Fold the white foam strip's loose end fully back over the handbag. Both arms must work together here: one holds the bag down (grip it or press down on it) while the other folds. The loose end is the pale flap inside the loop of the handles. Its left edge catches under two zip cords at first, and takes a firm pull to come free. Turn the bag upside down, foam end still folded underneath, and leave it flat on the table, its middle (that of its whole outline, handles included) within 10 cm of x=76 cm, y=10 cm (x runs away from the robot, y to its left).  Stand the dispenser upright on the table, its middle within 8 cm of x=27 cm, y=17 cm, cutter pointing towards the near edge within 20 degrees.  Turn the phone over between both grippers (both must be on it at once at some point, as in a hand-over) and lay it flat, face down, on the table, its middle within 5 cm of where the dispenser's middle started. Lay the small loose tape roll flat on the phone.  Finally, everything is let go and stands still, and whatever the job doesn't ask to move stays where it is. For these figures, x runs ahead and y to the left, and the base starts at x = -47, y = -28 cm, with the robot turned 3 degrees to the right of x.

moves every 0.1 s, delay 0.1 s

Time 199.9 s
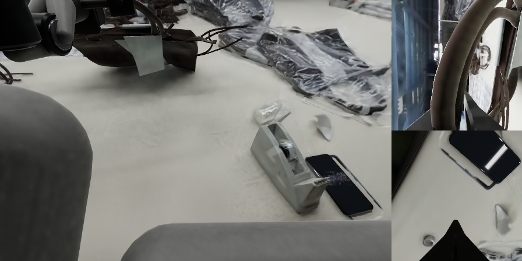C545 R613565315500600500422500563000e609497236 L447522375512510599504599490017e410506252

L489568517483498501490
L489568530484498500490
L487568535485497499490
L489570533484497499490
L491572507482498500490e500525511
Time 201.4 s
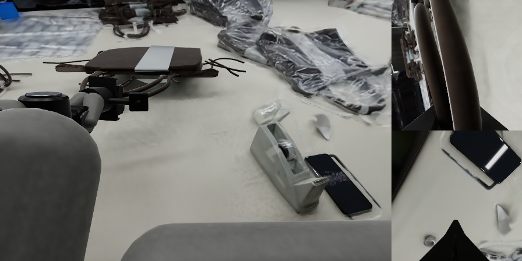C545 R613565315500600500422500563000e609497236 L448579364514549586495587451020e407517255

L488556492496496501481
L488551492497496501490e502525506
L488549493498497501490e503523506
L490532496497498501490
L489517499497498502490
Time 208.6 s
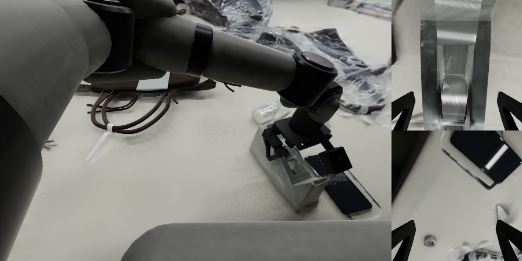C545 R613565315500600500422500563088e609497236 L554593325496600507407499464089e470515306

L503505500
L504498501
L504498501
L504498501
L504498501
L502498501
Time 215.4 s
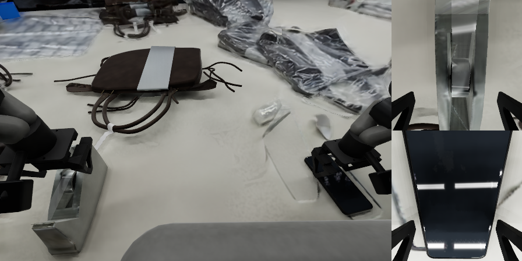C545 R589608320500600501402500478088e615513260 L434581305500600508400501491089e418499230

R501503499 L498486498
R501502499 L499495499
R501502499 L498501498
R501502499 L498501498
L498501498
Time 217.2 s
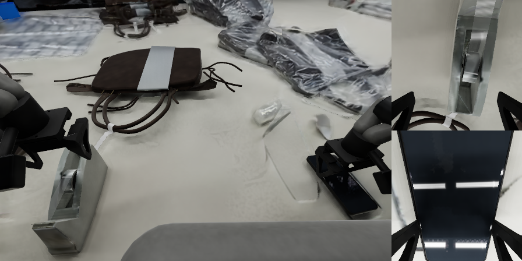C545 R588603318498600497402497479078e614512260 L439573306511599500403511479089e418498233

R481454509493510509490 L548488514482486477500
R471464509487516514490 L547488515482485477500
R459475509483517518490 L547488514482484477500
R457479508482516519490 L546489513481484477500
R459478511483517519490 L546489513481484477500
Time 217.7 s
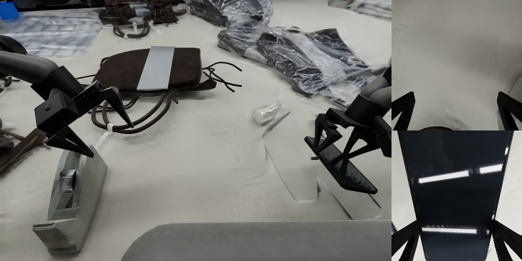C545 R576586320473594478404474508078e610508265 L461565313554582481424538448089e416501247

R459478509483517518490 L546489513481485477500
R459478509483517518490 L547488512481485477500
R458478509483517518490 L549486513481484476500
R459479509483518519490 L549486513481484476500
R459480507483518519490 L548487514481484476500
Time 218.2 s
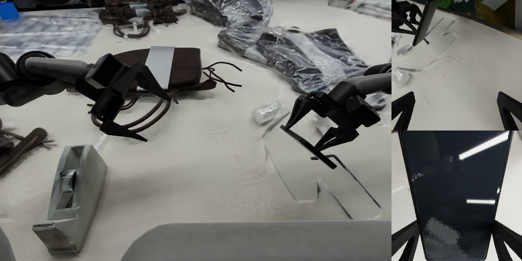C545 R556577323435568466426455550078e605509273 L483558320587545481461542418089e416505255

R460481506482518519490 L548487513481484477500
R458481503481517520490 L548487513481484477500
R459481503480518521490 L540490511485487481500
R459479505481519521490 L532493508487490485500
R460479506482519521490 L517497505493495492500
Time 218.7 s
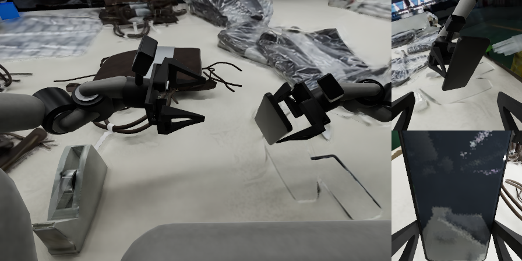C545 R536569327409532475463460584078e606511273 L504551327600504498497524403089e415510261

R461479506482519521490e506508495 L508501501497499497500
R468482505484516517490 L502501501
R474485503488512514490 L501501501
R487487504495507508490
R494492501498502504490
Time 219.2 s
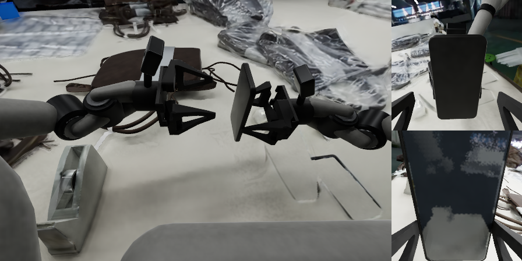C545 R521562329400503497497480598078e607514272 L507551327600499500500520402089e415512263

R498495500
R498495499
R498495499
R498495499
R498496499
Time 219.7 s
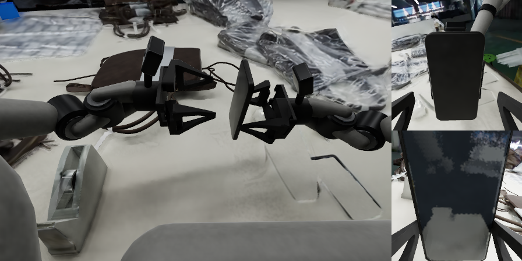C545 R520562329400501498498481598078e607514272 L507551327600499501501520402089e415512263

R499497499
R499498499
hold
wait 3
L513504501
L526507502
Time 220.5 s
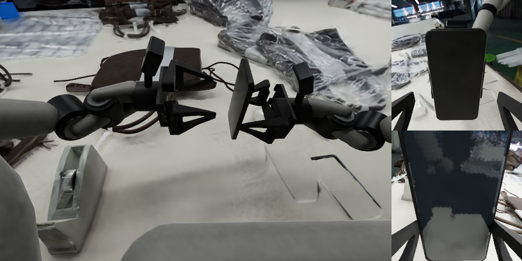C545 R520561329400500498498481598078e607514272 L507551328600499502502519402089e416512264

L531508499
L527505499
L521502499
L518500499
L510500498
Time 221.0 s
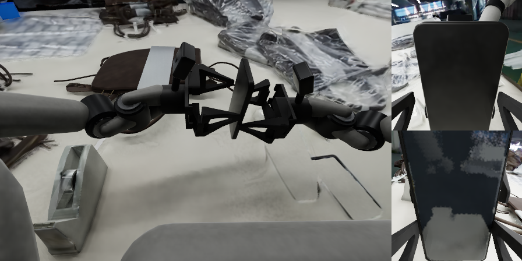C545 R520561329400500498498481598078e607514272 L519553329600499502502519402089e418515272

L505499498
hold
hold
L500500499502501501473
L500500499502501501473
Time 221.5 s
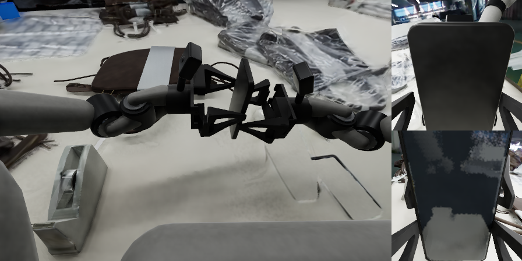C545 R520561329400500498498481598078e607514272 L521553328600499501501519402084e419516273

L500499500501500500483
L500499500500500500485
L500500500500500500485
L499500500500500500485
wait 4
R500500500500500500514
R500500500500500500513
R500501500500500500511
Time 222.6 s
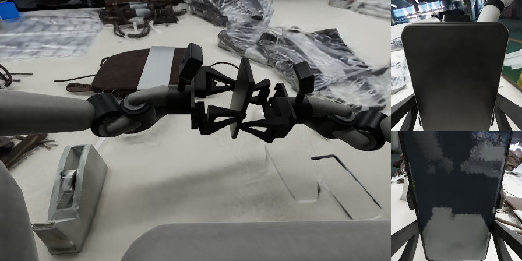C545 R520561329400500499499481598082e607514272 L521553328600499501501519402078e419516273

hold
R501501501
R502501501
R501502501
R517502501
R533501500
R554503505501502496500
R563506505502501492500
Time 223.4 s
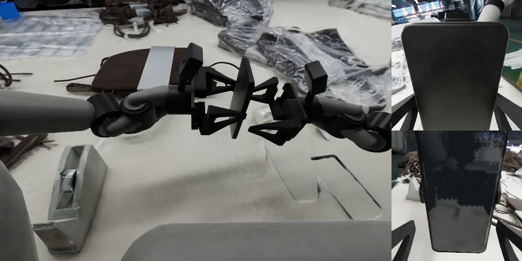C545 R527560328400500496496481598088e608513269 L521553328600499500501519402078e419516273

R566508507504500484500 L507507498504504507490
R565512507506499478500 L513514496508507514490
R564513507507499474500 L520518494513512520490
R564511508507498474500 L524519493515515523490
R564513507507498473500 L527522492515516525490
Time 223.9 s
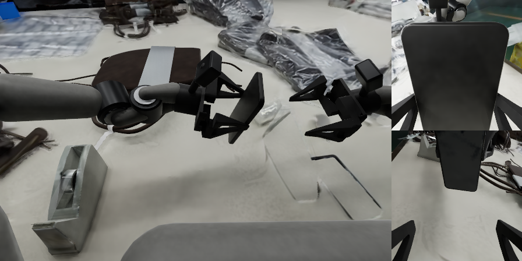C545 R558566331405532495486475596088e610509261 L526561327597521491486528405078e422513277

R564513507507498473500 L526522492515515525490
R563512506507497473500 L526522492515516525490
R563511507507497474500e502499499 L526521493515516525490
R562512507507497474500e502501501 L525522493515516525490
R563515505506498474500 L526522492515516525490
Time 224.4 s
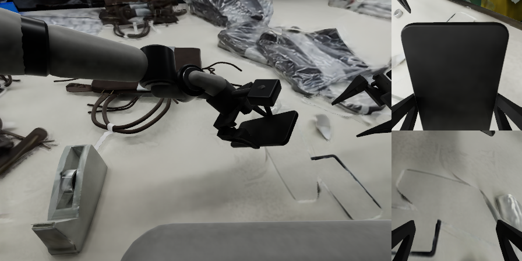C545 R588572335431572497468472590088e610506260 L538573324574564479448534422078e435506287

R567519503505499474500 L525522493515516525490
R562512509507498475500 L525523492515516526490
R558511510508497475500 L525524492515516526490
R559512509507497475500 L525524492515516526490e558494514
R560509510508497475500 L524526492515516526490e561498510
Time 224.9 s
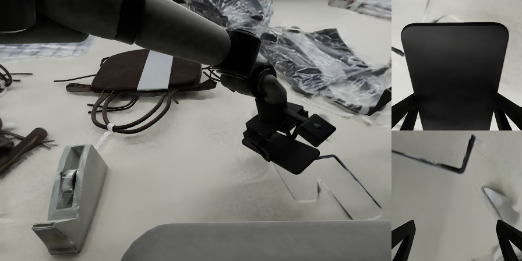C545 R621581336471596503452483586088e610506263 L549585321532594485418520446078e458500296

R560509510508497475500 L525526492514515525490
R559511509507497475500 L518531494510511517490
R560510510508497475500 L511537495506507510490
R549510507506498479500e504506499 L501537499502502504490
R538509505505498484500e505507498 L501531502
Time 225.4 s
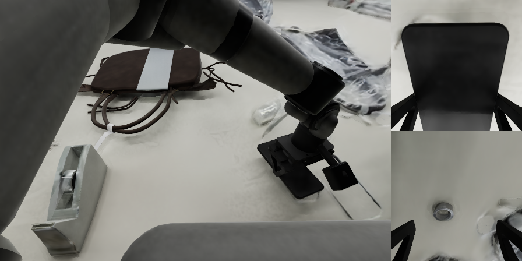C545 R652586341516598515442497582088e610507265 L557600318500600498406499465078e482502300

R517506503503499493500 L503519501
R507504498 L502513502
L503506500
R499499502 L501503502
R500499502 L500501502
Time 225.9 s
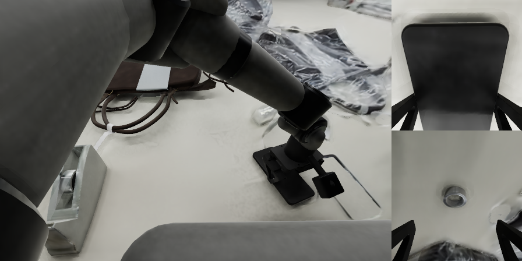C545 R659589341526595517441501581088e611508265 L557608318500600498406499465078e484508302

L501501503
hold
hold
hold
hold
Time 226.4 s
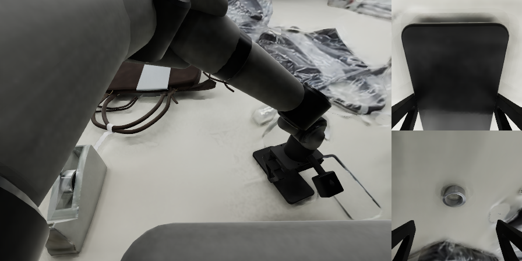C545 R659588342526595518441501581088e611509265 L557608319500600499407500464078e485508302

hold
R507514504501500500481 L500500499500500500514
R515527508501500501481 L500500500500500500513
R519540506498500500489 L499484500500500500511
R512546505497499501500 L498468499
R504539506 L478457501
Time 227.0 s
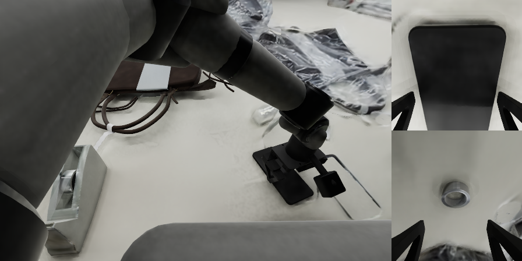C545 R665596345526594521442498582068e610515272 L558605318501600499406501465089e483506301

R502532503 L454459506
R501522501 L436463509500499502500
R501517501 L433464510
R499511499 L432466509502502502500e442477468
R498507498 L432467511504505502500e444482463
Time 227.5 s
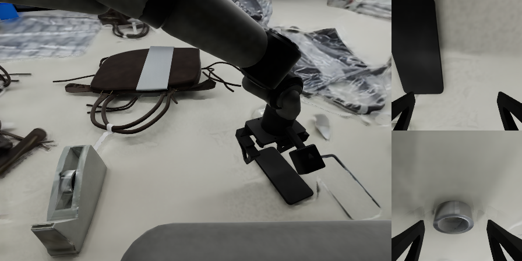C545 R667607348525595520442498581068e609524280 L536586320501600500406501467089e463491290

R499503498 L432469511506508502500
R499503498 L432469512507509502500
R499503498 L433470511508510502500
R499503498 L434471512508510501500
R500502498 L448477508506508501500e470502464
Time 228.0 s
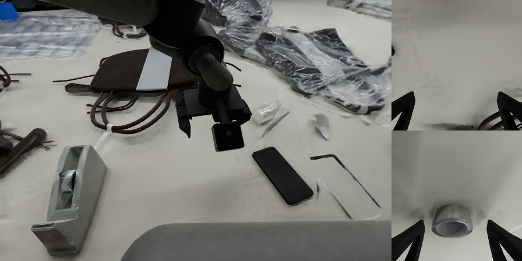C545 R667607348524595520441498581068e609524280 L504572325499599511401501484089e442485271

L460481507505505501500
L479489504503503500500
L492497499
hold
hold
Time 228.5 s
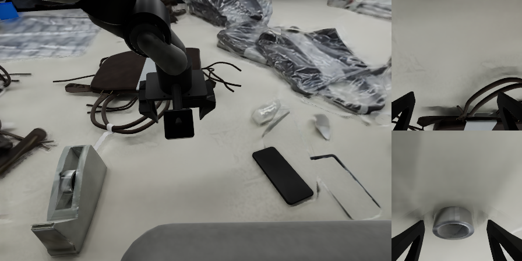C545 R667608347524595520441498581068e609524280 L491566328499598518401501489089e434485260

hold
R500501500500500500465
R500500500500500500465
R500500500500500500478
R500500500500500500495
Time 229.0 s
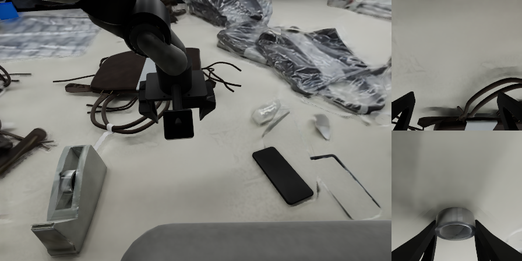C545 R667608347525595519441499581039e609524280 L491566327499598517400501490089e434485260

R500500500500500500495
R500500500500500500495
R500484500500500500505
R500468500
R490456499
R481451498
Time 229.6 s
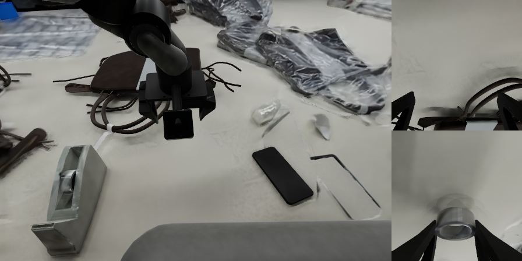C545 R665603346523596518441499581039e609521278 L491566327499599517400501490089e434485260

R460468495
R449482491
R439494486
R441495485
R442493487
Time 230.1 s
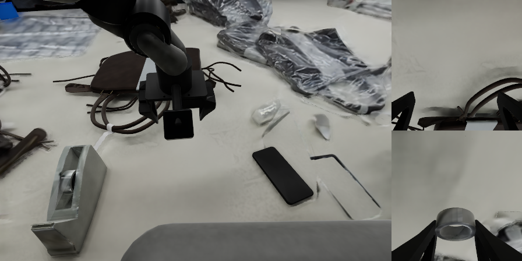C545 R641594342524595519440499580039e610506260 L491566327499598517400501490089e434485260

R441493488
R439496486
R438497485
R439497486
R439497486
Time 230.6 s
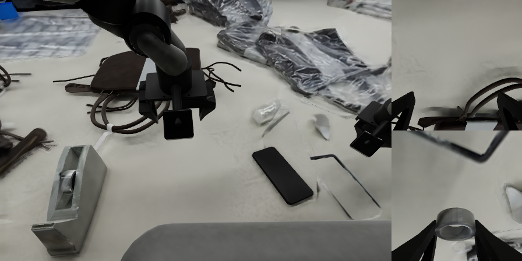C545 R611593335524595520440499580039e609501248 L491566327499598517400501490089e434485260

R438498486
R437499485
R436499486
R434499485
R435500485
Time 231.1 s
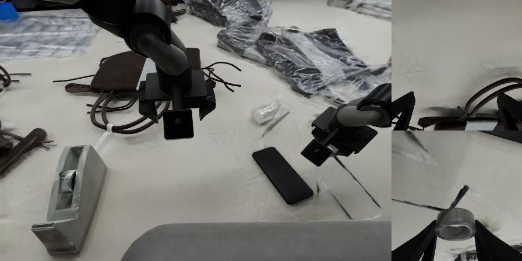C545 R581592328525595520442498581039e608500250 L490566327499598517400501490089e434485260

R434501484
R448513486
R463525488
R483534490
R492531495
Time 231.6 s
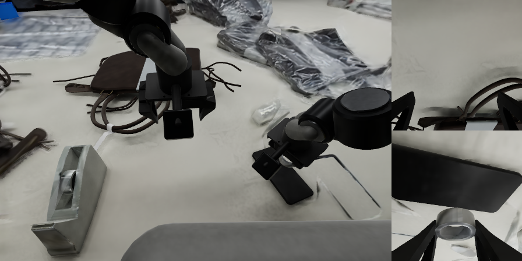C545 R557597323525595519441499581039e605502265 L490566327499598517400501490089e434485260

R501523499
R502516499
R500507499
R500503499e496498504
Re496496502
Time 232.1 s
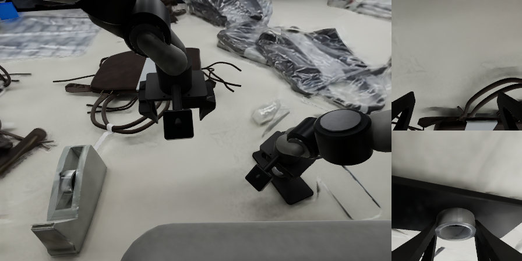C545 R555605322524595519441499581039e604506271 L490566327499598517400501490089e434485260

R502501499
hold
R501501499
R502501499
hold
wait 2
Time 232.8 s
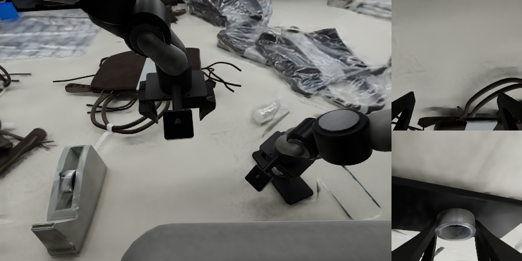C545 R555606322524595519441499581039e603505272 L490566327499598517400501490089e434485260

hold
hold
R500500500500500500529
R500500500500500500529
R499500501500500500520
hold
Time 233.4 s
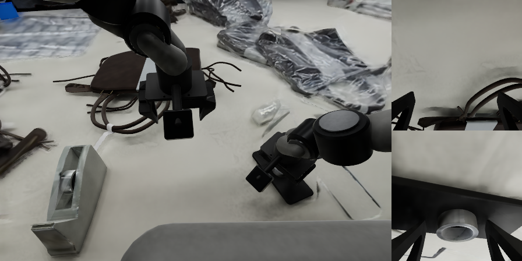C545 R556606322525595519441499581065e603505272 L490566327499598517400501490089e434485260

R499499501
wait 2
R496487498
R493474495
R498458499
R507451503
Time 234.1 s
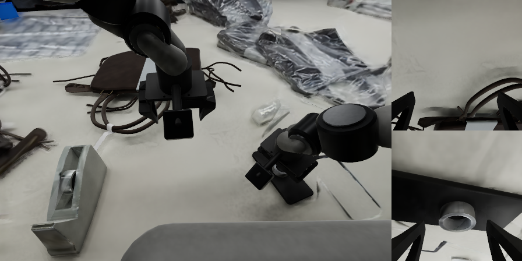C545 R555600321524595518441500581066e603502268 L490566327499598517400501490089e434485260

R521451508
R526454510e501483456
R525464509e499487466
R523469511
R511486503
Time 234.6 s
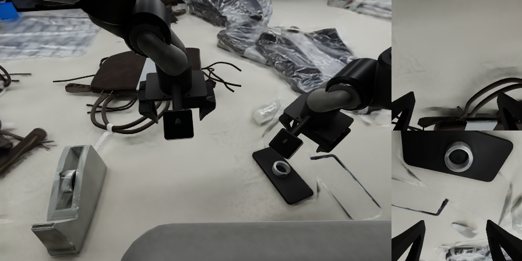C545 R563579325524595519440499580066e604495251 L490566327499598517400501490089e434485260

R504495501
hold
hold
hold
hold
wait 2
